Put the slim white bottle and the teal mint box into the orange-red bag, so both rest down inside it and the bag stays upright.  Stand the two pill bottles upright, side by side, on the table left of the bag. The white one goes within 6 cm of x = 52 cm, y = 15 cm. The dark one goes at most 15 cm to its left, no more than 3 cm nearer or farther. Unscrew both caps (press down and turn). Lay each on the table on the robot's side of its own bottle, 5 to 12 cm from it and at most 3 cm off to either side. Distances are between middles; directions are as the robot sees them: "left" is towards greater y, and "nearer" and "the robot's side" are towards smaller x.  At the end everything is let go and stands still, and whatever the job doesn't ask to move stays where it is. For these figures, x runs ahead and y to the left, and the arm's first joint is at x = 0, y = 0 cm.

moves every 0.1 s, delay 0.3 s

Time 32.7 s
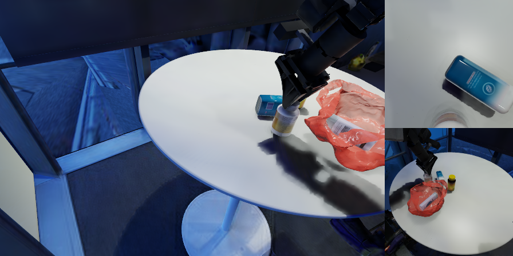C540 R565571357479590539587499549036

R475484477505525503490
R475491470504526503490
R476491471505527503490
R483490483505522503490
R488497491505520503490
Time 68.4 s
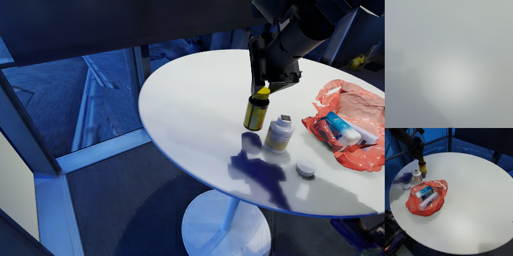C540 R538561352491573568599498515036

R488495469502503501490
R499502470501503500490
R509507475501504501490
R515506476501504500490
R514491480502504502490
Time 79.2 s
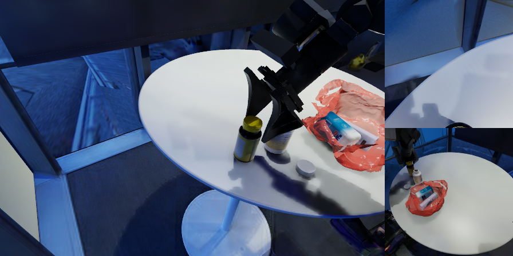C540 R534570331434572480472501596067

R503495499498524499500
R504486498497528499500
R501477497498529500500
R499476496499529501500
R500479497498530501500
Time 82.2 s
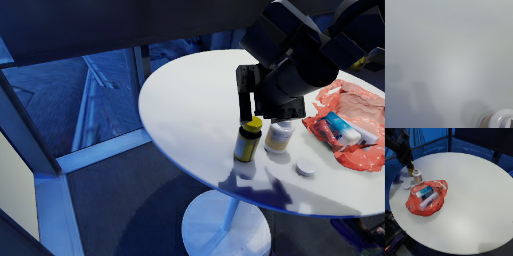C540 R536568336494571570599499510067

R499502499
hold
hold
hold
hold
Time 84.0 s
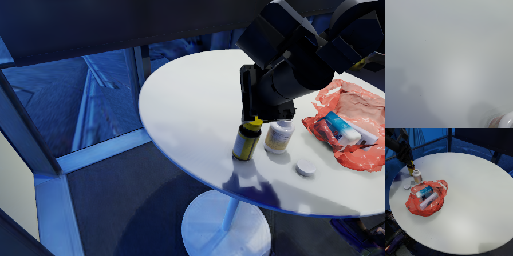C540 R533568337487567573599501516036

R510509495496470494490
R510509495496469494490
R510509495497469494490
R510509494497469494490
R510509494498469494490
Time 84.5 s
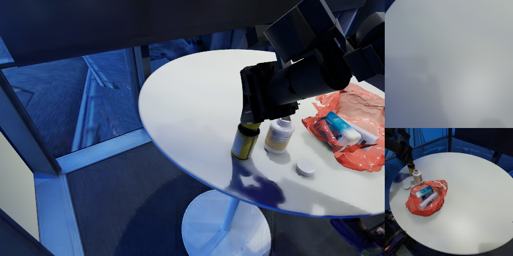C540 R532568337464568564588502547036

R510509494498469495490
R511509494499469495490
R511509494499469495490
R510509494500470495490
R510508495500470496490
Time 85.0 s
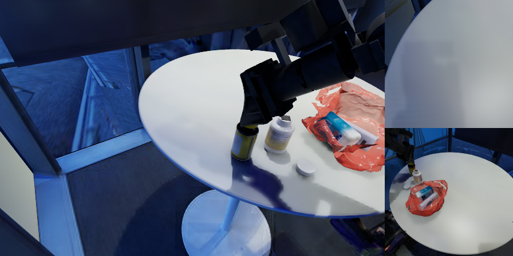C540 R531568337445569547565501576036

R509508495500470496490
R507508496499470497490
R504508497500470498490
R500508498500470499490
R499508497500469499490
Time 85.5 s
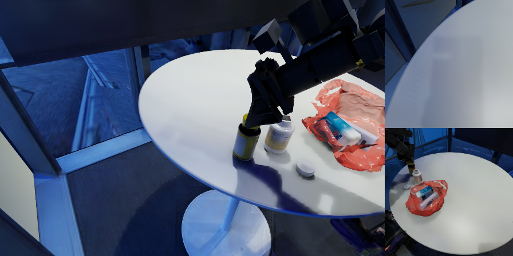C540 R533568336434571525534499594036

R499508497500469500490
R499508497501469501490
R498508497501470502490
R498508497501470502490
R497505499501478502490
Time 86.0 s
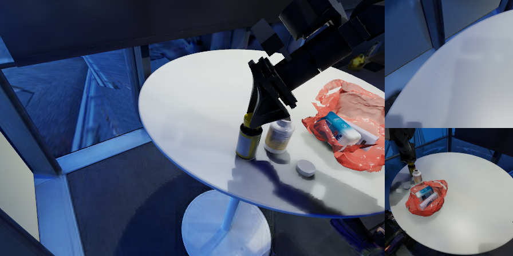C540 R533568336431572499499500600036

R495501502501487503490
R496496503500493502490
R497491503500497501490
R499484503
R501479502
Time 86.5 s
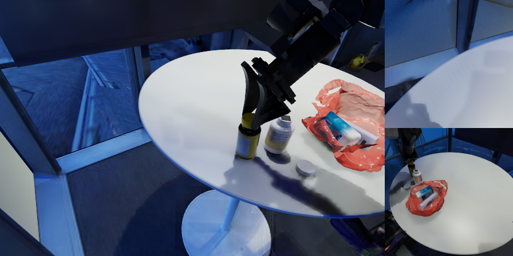C540 R531568335434572482474501597036

R501483501
R501490502
R501494501
R501495501
R501495501
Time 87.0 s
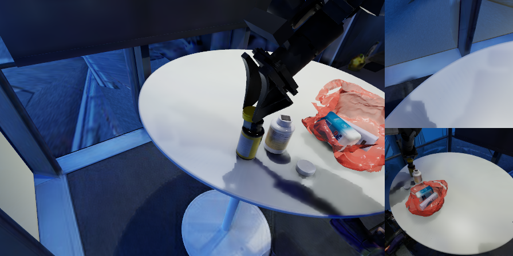C540 R531563335433572482473500596036

R501495501
R501496501
R501496501
R501496501
R501497501
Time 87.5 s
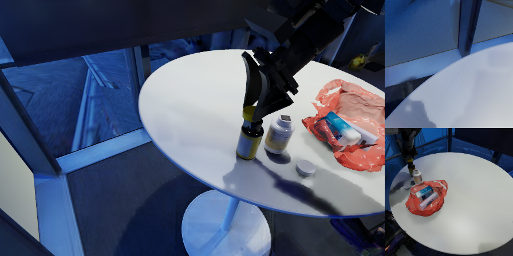C540 R531563335433572481473500596036

R500497500
R500497500
R500497500
R500497500
R500497500
R500497500
R500497500
R500497500
R500497500
R500497500
R500497500
R500498500
R500498500
R500498500
R500498500
R501476498500507501490
R502455497500515501490
R508446488500522500490
R514448481500527500490
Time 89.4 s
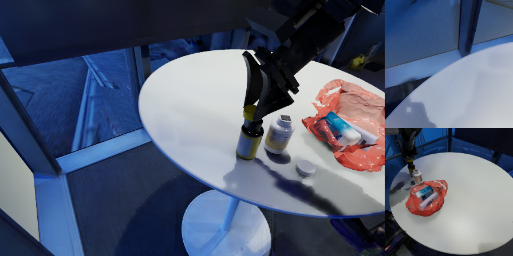C540 R531562335433572481473500596036

R520476468497528498490
R522505460494528496490
R520524467492523493490
R519540474491521492490
R518545479494521494490
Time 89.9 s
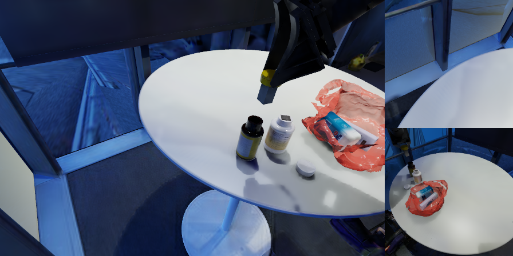C540 R536540329425566504500493600036

R521547476495521495490
R517547478495519495490
R513548483496518496490
R511552488497517496490
R511542490496514495490
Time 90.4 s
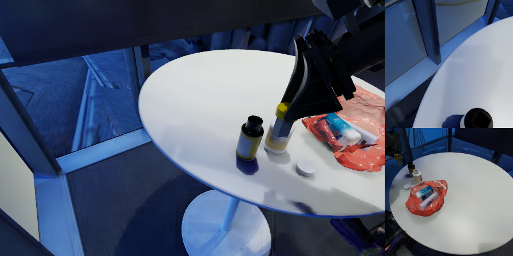C540 R542554319429569516520498598036

R509542492496513495490
R504544496498512498490
R506554495497512496490
R510555492495510493490
R510556492494509492490
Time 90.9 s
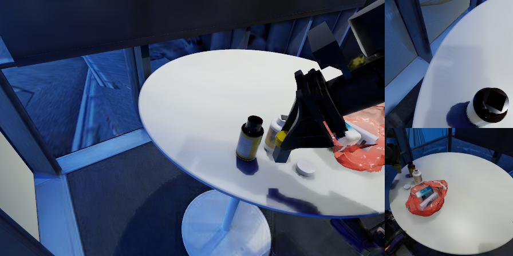C540 R542565318430566527534498594036

R509554492495508493490
R508552492495507494490
R509550491495507493490
R509546490495506493490
R509542491495505493490
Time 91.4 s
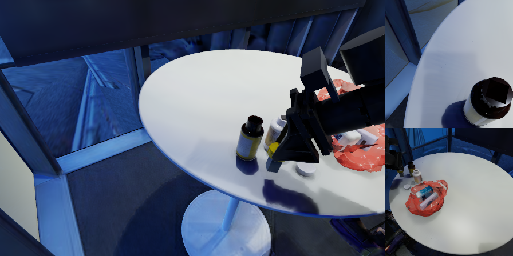C540 R542575318432566533542498591036

R508540491495505493490
R508540491496505494490
R509540490496504494490
R510541489496504493490
R510538490495504493490
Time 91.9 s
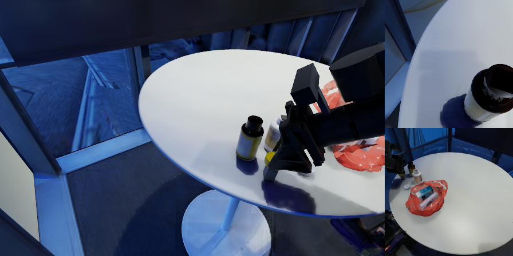C540 R542580319434566535546499589036

R510534490495503493490
R509531490496503494490
R509530490496502494490
R509530490496502494490
R509530490496502494490
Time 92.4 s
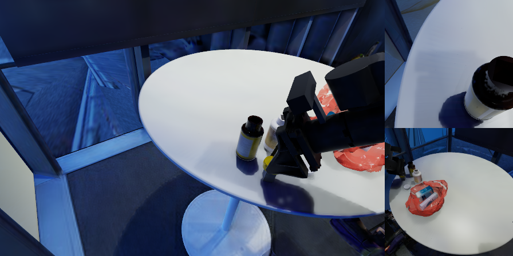C540 R543582318435567536547499588036

R508526491496502494490
R505515495498501496490
R501504499
hold
hold
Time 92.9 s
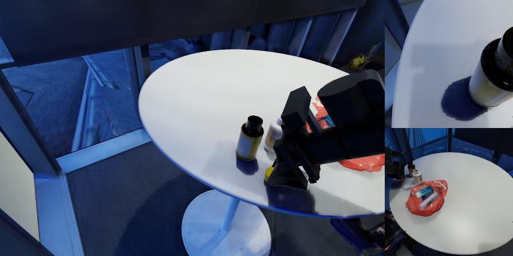C540 R545590316439571534548500588036

hold
hold
R500500500500500500521
R500500500500500500521
R500500500500500500520
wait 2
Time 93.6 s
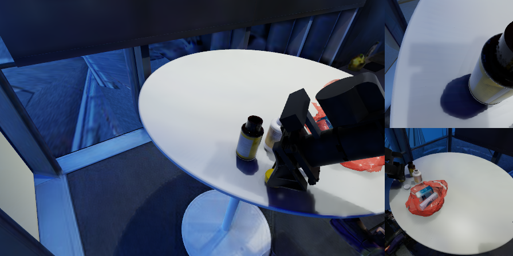C540 R545590316439571535549499587055

hold
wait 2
R503476498
R506453496500501500500
R511429493502502504500
R511413494505502509500
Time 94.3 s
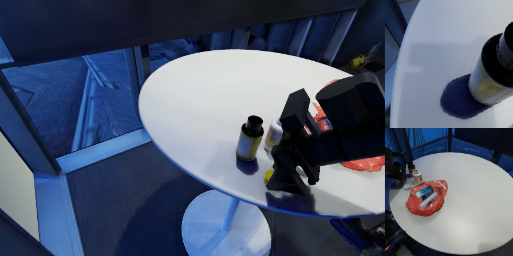C540 R546591315441574533549500587056

R502427500506502511500
R511436495505502508500
R523445488502502503500
R517454491502502504500
R503461499504502508500
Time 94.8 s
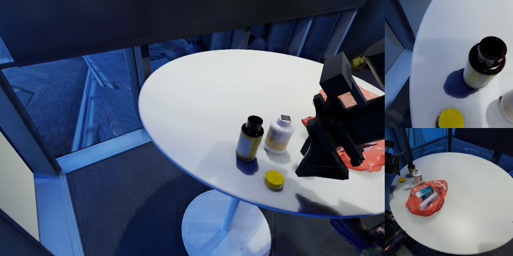C540 R554570310442574534550500586056

R498479501503501505500
R499489501502501503500
R499489501502500503500
R499489501502500503500
R499489501502500503500
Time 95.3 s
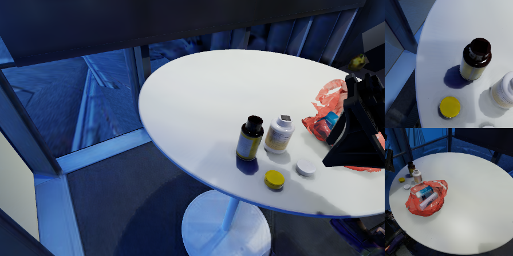C540 R558561308442573535551499586056

R499490501501500503500
R499493501
R499497501
hold
hold
hold
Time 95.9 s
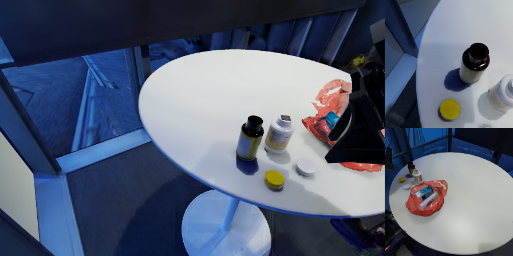C540 R558559308440572536552499586056

hold
hold
hold
hold
hold
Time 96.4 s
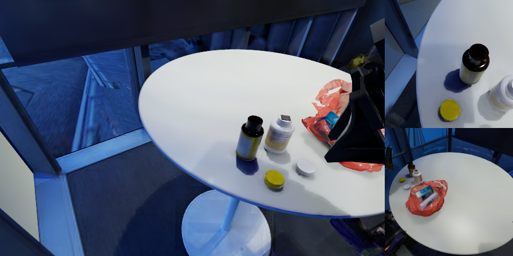C540 R558559308440571536552499586056

hold
hold
hold
hold
hold
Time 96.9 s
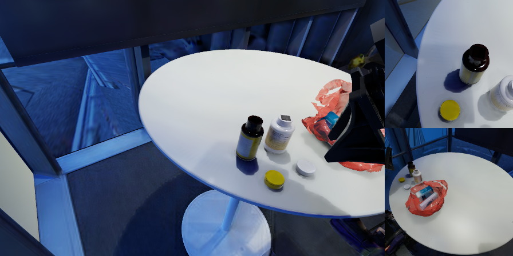C540 R558559308440571537552499586056

done
